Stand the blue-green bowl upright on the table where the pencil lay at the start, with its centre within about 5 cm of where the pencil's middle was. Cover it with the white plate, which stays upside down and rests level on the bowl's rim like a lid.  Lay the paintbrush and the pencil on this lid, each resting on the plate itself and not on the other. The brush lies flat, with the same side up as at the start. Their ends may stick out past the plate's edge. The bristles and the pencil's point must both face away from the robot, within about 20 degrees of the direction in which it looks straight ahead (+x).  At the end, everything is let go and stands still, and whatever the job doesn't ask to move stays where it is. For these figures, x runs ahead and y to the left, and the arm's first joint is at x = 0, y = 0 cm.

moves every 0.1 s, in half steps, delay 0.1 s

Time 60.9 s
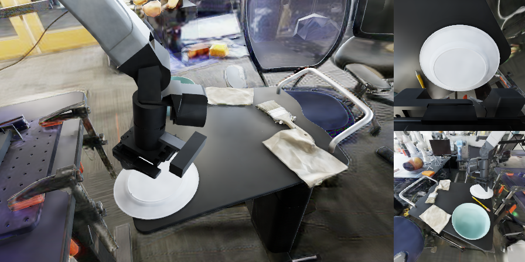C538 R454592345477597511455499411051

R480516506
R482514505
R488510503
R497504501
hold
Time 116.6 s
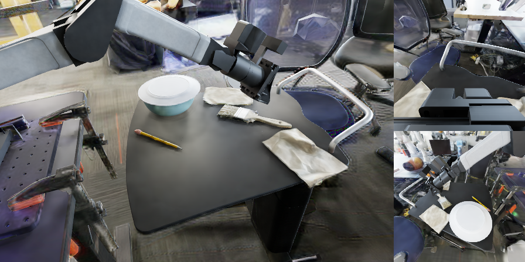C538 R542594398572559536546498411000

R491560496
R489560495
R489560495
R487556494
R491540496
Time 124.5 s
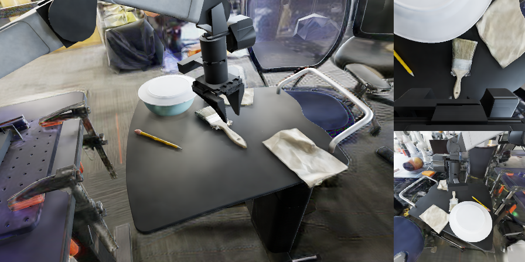C538 R514589376507600506578491561040

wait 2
R498520504500512500500
R496538509500522500500
R497538507500522500500
R495546506499520502500
R496546500499518502500
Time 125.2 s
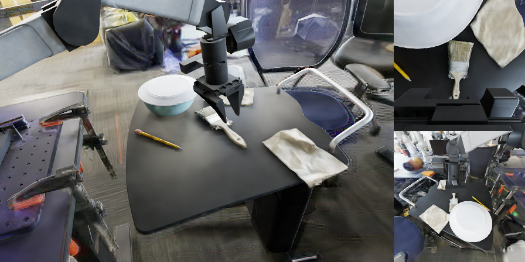C538 R514591378508599506582490556040

R499540497498516499500
R498538495498512499500
R502536496498508499500
R500540496498506499500
R496540494
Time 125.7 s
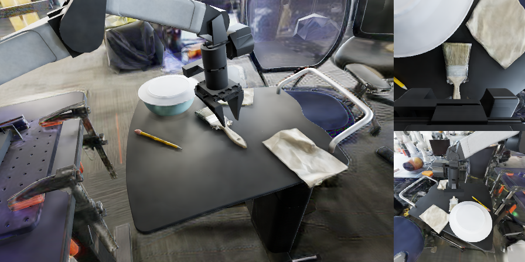C538 R514595378508599507585489551040

R498536495
R498536495
R494538493
R494542493
R495542491
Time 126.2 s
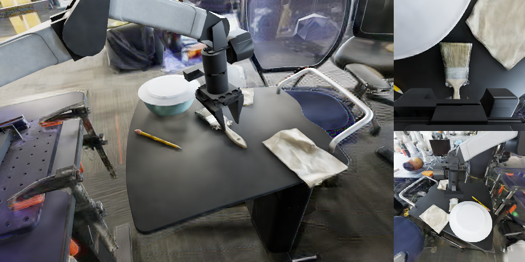C538 R514598379509599507586489550040

R494538493
R495532491
R495528491
R494524493
R494524493
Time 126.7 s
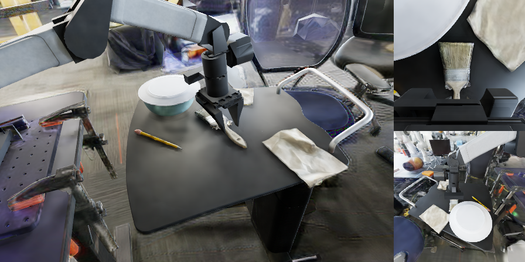C538 R514600379509599507586489550040

R495524491
R494524490
R493520492
R494510493
R498506495
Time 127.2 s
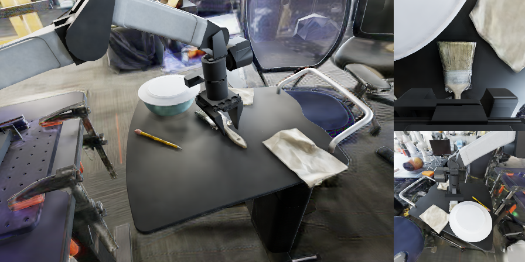C538 R514602378509599506586489550040

R497506496
R497506496
R497506496
R498506495
R497506496
R496504498
R496504498
R496506498
R496504498
R496504500
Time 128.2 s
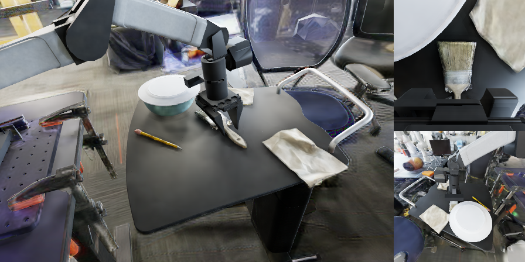C538 R514602378509599505586489550040

R496504500
R496504500501500503460
R496504498501500503460
R507502503503498499474
R515500510504498495485
R515500510505498494485
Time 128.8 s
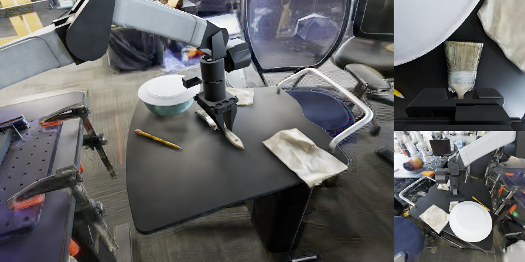C538 R511603377506600502587494549016

R515500510505498494485
R520488509506500492490
R527476508507500490490
R538462498509502486490
R549446490510506485490
R555436482510508483490
R563426474511508481490
R557426478510508483490
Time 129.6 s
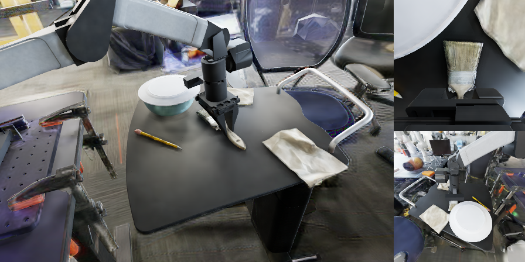C538 R513602376507600504587492548016

R542428491507504486490
R531428510506500487490
R527428517506498487490
R526428519506498487490
R526428521506498487490
R526430519506498487490
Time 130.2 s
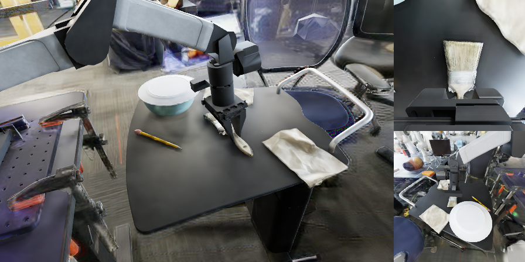C538 R516602371509599504589490544016

R523434517505498489490
R516448512504498491490
R506474505
R495504497
R486528491498500508490
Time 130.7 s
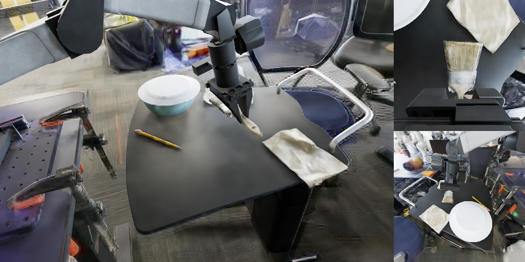C538 R522590374518598508587480544016

R482536491498500508490
R485534490497500507490
R488530492497500507490
R501510498
R504508500
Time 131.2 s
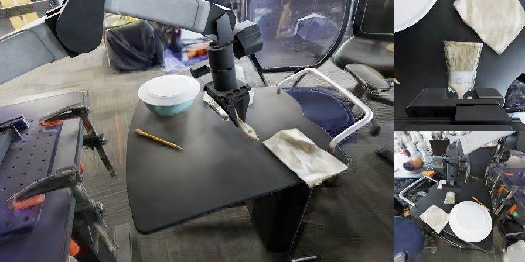C538 R519592373515599507588484545016

R497512496
R494514495
R495512497
R495510497
R496504498
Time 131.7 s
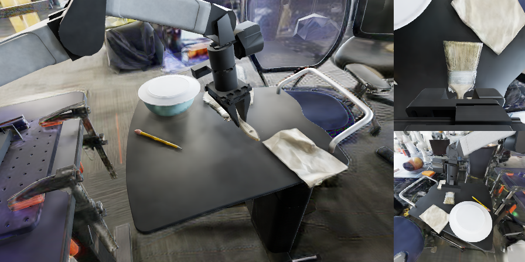C538 R520593373515599507588484545016

R503496499
R504494502
R504492502
R504496502
hold
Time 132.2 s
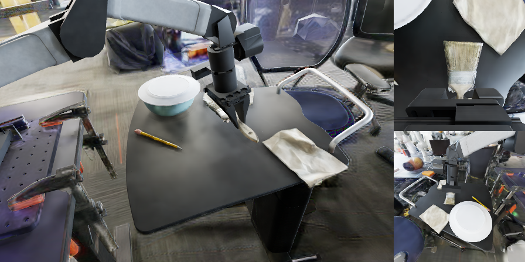C538 R519594373514599507588484545016

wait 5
R493476497500504500490
R486454496500508500490
R469418490500516500490
R466372488502522496490
R458346500504534491490
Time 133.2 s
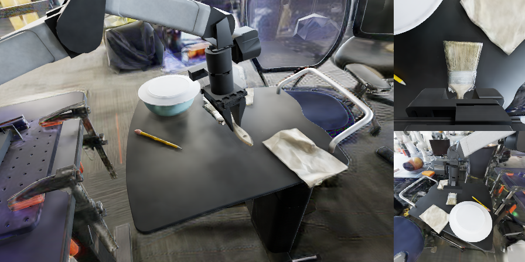C538 R515593371509599505590490543016

R457344515508544488490
R445382527506552492490
R434426531504556500490
R425464528501560507490
R422480525499564511490
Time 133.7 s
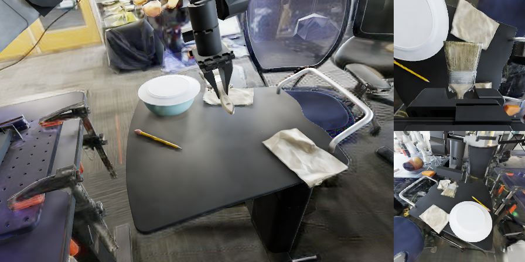C538 R507572376514599506597485519016

R424478524500566509490
R432474527499566506490
R434472531500566504490
R437470534499566502490
R438472537499564502490
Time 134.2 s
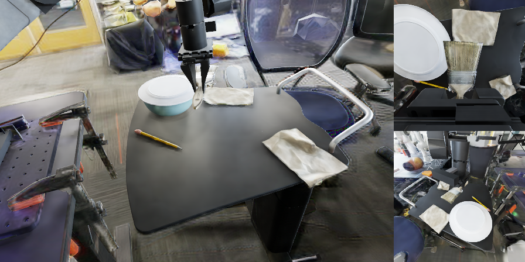C538 R493572382508600501598492484016

R437474539497564501490
R437476539498566499490
R437482539496566500490
R436486538496566500490
R437484539496566500490
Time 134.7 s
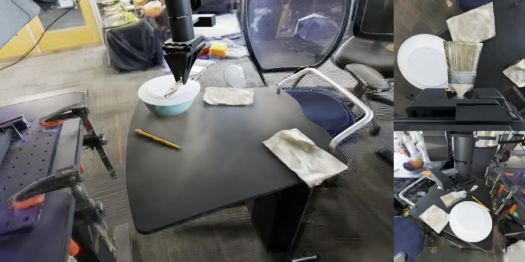C538 R481569391506600498587494451016

R439488540495566497490
R442488539495566497490
R441490541495566497490
R444492540495564497490
R461494526495548497490
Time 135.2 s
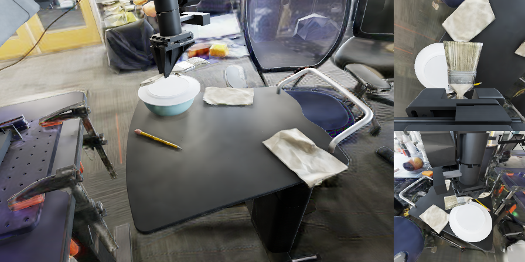C538 R469568399504600494565493424016

R469504523495544496490
R475512519494538495490
R476518518493536497490
R476522513493532497490
R481518508495522497490
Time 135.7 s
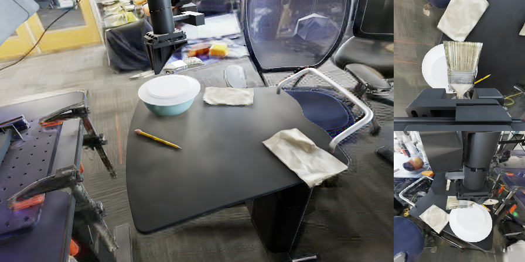C538 R463568405503600491545491411016

R488518503495516497490
R496520500496510498490
R498524499497508496490
R498528499497508496490
R496532498496508498490
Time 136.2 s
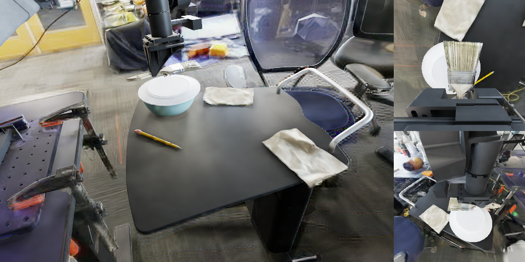C538 R461570406502599490539490409016

R499524502497506496490
R501518503498504495490
R498516499
R497514496
R499510497
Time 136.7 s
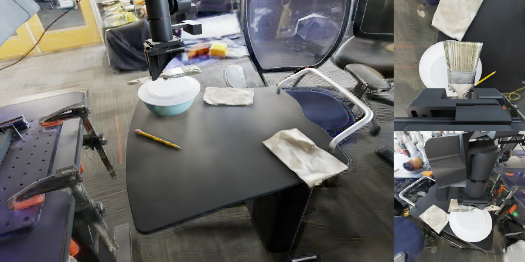C538 R461573406502599490537489408016

R500506500
R500504500
hold
hold
hold
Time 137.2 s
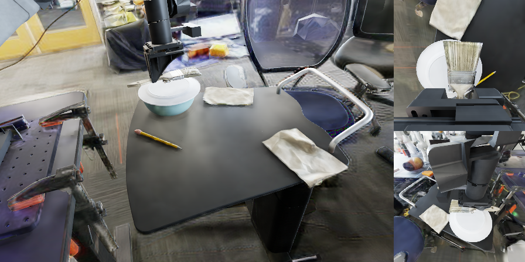C538 R460574406503599488537488408016

hold
R500496500
R500496500
R500496500
R500496500
R500496500
R502494501
R503492504
R503492504
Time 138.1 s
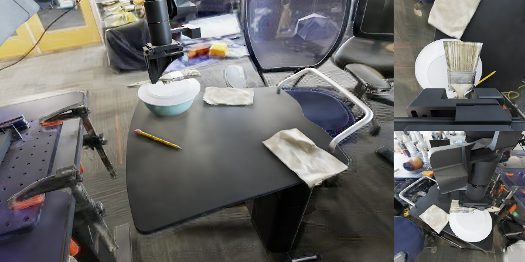C538 R460575405503599487536487408016

R503500504
R503508504
R503514504
R501522503
R500526500
R500530500
R500530500
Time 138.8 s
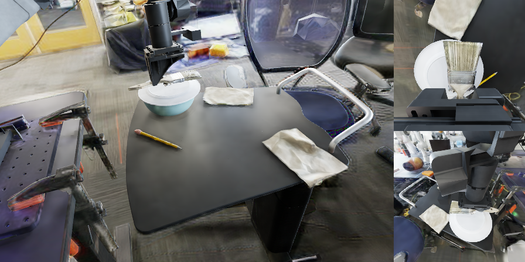C538 R461577406504599488536488408016

R498534499
R496528498
R496522498
R498518499498500504517
R497518496498500504517
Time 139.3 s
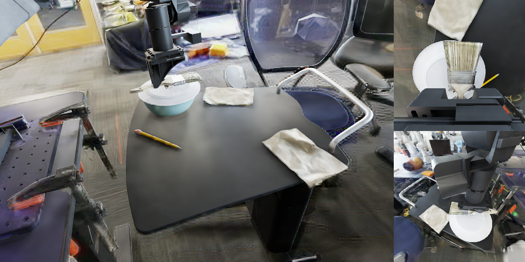C538 R461579406505599489536488408016

R495518496498500504517
R495518496
R495518496
R495518496
R500500500500500500500
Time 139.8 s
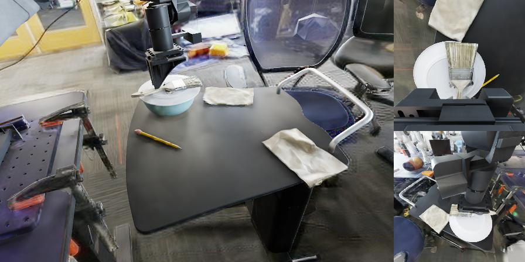C538 R461579406505599490536488407033

R502480505504500497500
R502452505
R503428504503500499500
R505414494503512499500
R510406487504526495500
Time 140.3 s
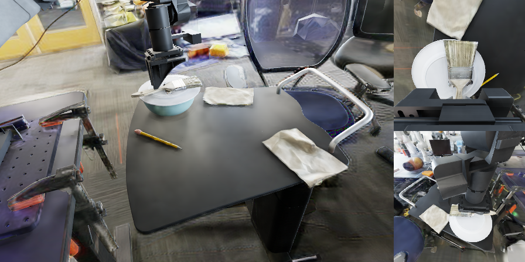C538 R461577406504599489536488408033

R507428475506538492500
R511440463507548490500
R516454461511552485500
R525464470516554481500
R526472477517554477500
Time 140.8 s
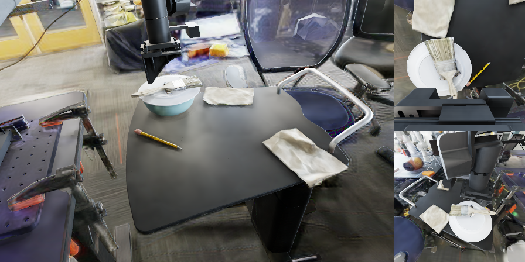C538 R460571399502599487515487402033

R529474481518554475500
R529478481519554474500
R529482476520556472500
R528488469520556472500
R528496464520556472500
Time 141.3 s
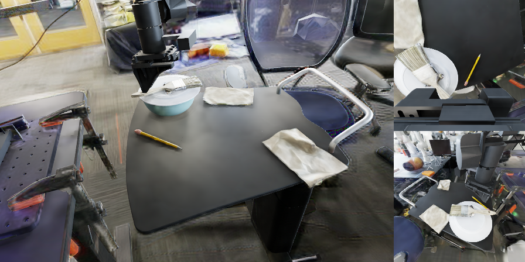C538 R458573390505599490482491402033

R529510463520554472500
R530520461519550474500
R532514475516538475500
R535514486514526476500
R538512498513516477500
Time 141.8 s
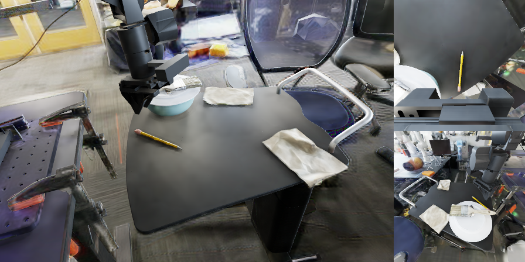C538 R455582379509599492454497411033

R538510500512512479500
R535508497510510483500
R529506494507508486500
R524502496506506487500
R520504496504504491500
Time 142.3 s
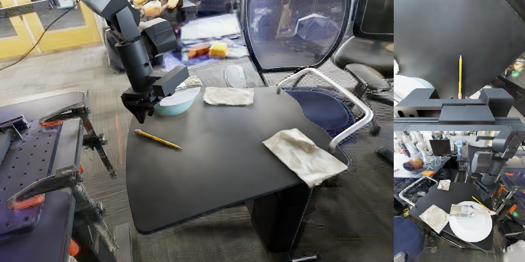C538 R457587377514599495450503414033

R516504494503504493500
R515506492503504495500
R511510490
R507514490
R507514490
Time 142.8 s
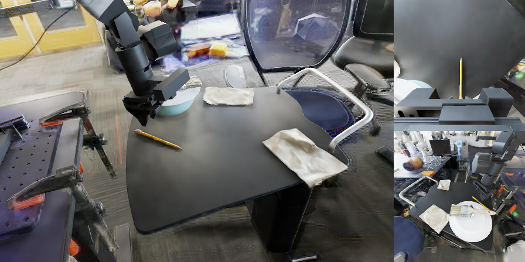C538 R458589377517599497448506414033

R506508492
R507502494
R506498496
R506498496
R504498495
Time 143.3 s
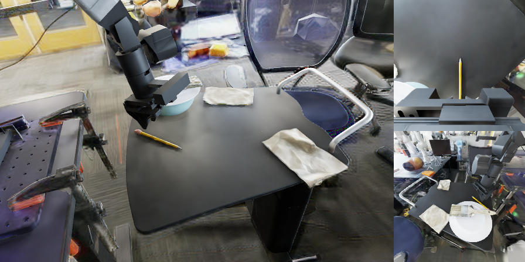C538 R458591376517598497448506415033

R504498495
R504498497
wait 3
R503516499496498500500
R507532499492498503500
R507532499492498503500
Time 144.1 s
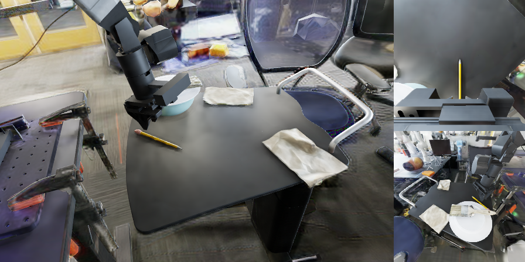C538 R459592375517598496448506415033

R508534502492498503500
R513524506493498501500
R518522509
R514518509496498500500
R509518504
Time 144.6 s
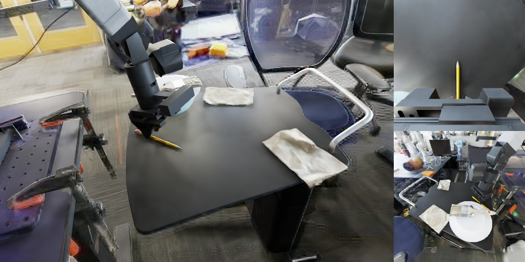C538 R459598374514599491448500415033

R508516506496498500500
R510514507
R512514508
R512514508
R512510508
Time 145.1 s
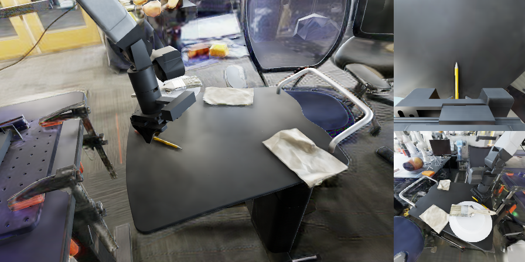C538 R459602374512599489448497414033

R511506510
R511502510
R511502510
R511502510
R511502510
R511502510
R512502508
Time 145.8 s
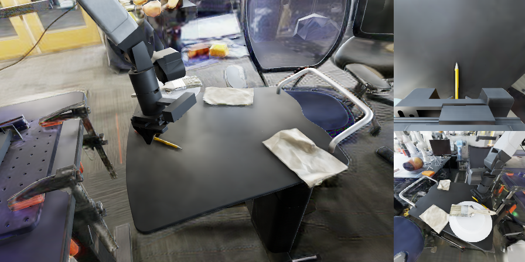C538 R459602374512599489449497414033

R510502507
R508502506
R508502506
R508502506
R508502506
R508502506
R508502506
R508502506
R508502506
R508502506
R508502506
R508502506502502496468
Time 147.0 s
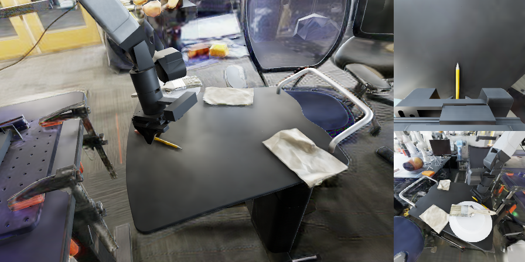C538 R460602374512599489450496414032

R508502506502502496468
R500502496498502499481
R493502492
R491502491
R493502492
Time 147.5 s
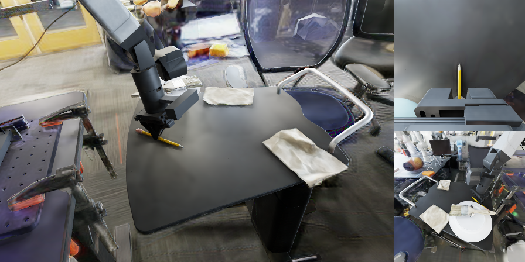C538 R462602376515598490449499414005

R493502492
R493502492
R493502492
R493502492
R493502492
R493502492
R493502492
R493502492
R491502491
R493502492
R493502492
R493502492
R491502491
R489474495
R486446498
R487404498
R489360499
R491328509500494504496
R493320514500490504496
R492350536498476508496
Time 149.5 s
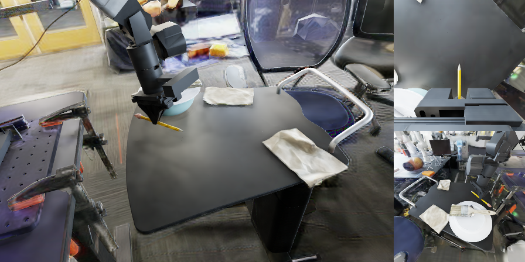C538 R465586377518598490448501415005

R484386552496460514496
R475428563492450516496
R469462565489446519496
R457492535486456524496
R454502531486456524496
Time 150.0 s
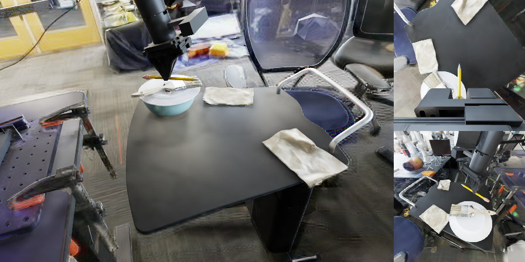C538 R472568395526597497467506406005

R458494538487452523496
R465486532491460518496
R465482545493456514496
R454484551492450516496
R457490535492460516496
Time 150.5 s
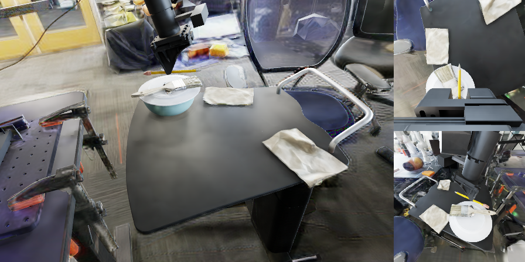C538 R473568406525597499489502401005

R452496537492456516496
R446496530490456517496
R456494523490462515496
R456500519490464515496
R450506512490466517496
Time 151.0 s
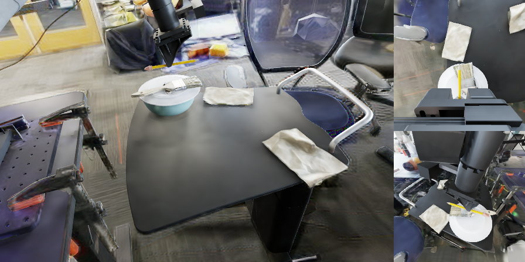C538 R471569418525597504512501401005

R454510509490468515496
R454510505490470515496
R457504497490476515496
R463502494493482514496
R468504489493486514496
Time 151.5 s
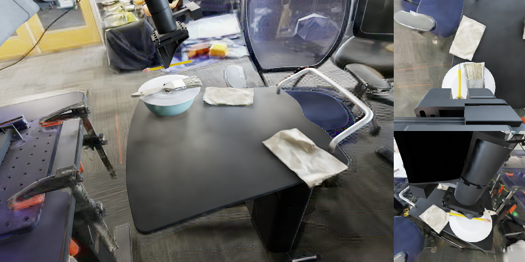C538 R468572423523597505525499403005

R469506485493488514496
R468512487493490514496
R469514490493490514496
R471508491496490514496
R472500493496490514496
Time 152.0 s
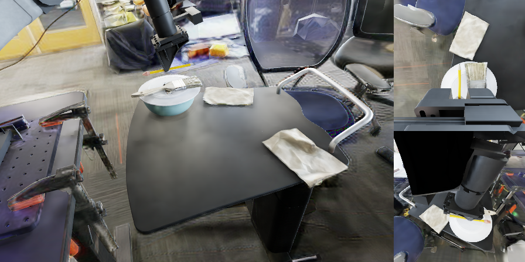C538 R468575422522598504528497404005

R472494493497490512496
R473490492497492512496
R469492490497492512496
R472492489497492512496
R473492487497494512496
